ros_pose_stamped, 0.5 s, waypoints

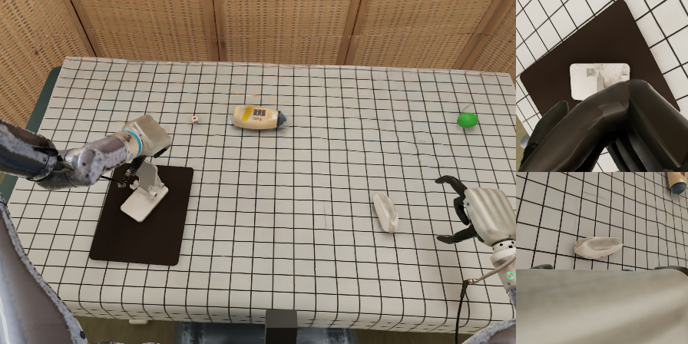R 344 -339 146, 31 62 -72, 90 4 43, 104, tips -21 72 137, -29 161 139, -36 80 97, -44 81 71, -62 81 66. L 450 299 121, -15 30 -94, 81 -51 -29, 66, tips 3 85 132, 18 138 147, 22 76 85, 36 79 70, 53 80 66. Camera -5 27 871, 51 2 -86, 4 -100 0
right_pose: {position: {x: 0.3438, y: -0.3394, z: 0.1456}, orientation: {x: -0.588, y: -0.716, z: -0.366, w: 0.084}}
right_gripper: {position: 0.1040}
right_thumb: {thumb_x: -0.0211, thumb_y: 0.0717, thumb_z: 0.1371}
right_index: {index_x: -0.0291, index_y: 0.1614, index_z: 0.1387}
right_middle: {middle_x: -0.0360, middle_y: 0.0797, middle_z: 0.0970}
right_ring: {ring_x: -0.0438, ring_y: 0.0811, ring_z: 0.0713}
right_little: {little_x: -0.0620, little_y: 0.0814, little_z: 0.0661}
left_pose: {position: {x: 0.4497, y: 0.2992, z: 0.1209}, orientation: {x: -0.869, y: -0.465, z: -0.004, w: 0.169}}
left_gripper: {position: 0.0655}
left_thumb: {thumb_x: 0.0027, thumb_y: 0.0851, thumb_z: 0.1318}
left_index: {index_x: 0.0184, index_y: 0.1381, index_z: 0.1474}
left_middle: {middle_x: 0.0220, middle_y: 0.0764, middle_z: 0.0847}
left_ring: {ring_x: 0.0357, ring_y: 0.0795, ring_z: 0.0704}
left_little: {little_x: 0.0534, little_y: 0.0797, little_z: 0.0658}

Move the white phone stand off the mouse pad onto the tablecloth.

left_pose: {position: {x: 0.4485, y: 0.2995, z: 0.0939}, orientation: {x: -0.869, y: -0.466, z: -0.004, w: 0.169}}
left_gripper: {position: 0.0225}
left_thumb: {thumb_x: 0.0008, thumb_y: 0.0940, thumb_z: 0.1221}
left_index: {index_x: 0.0188, index_y: 0.1240, index_z: 0.1457}
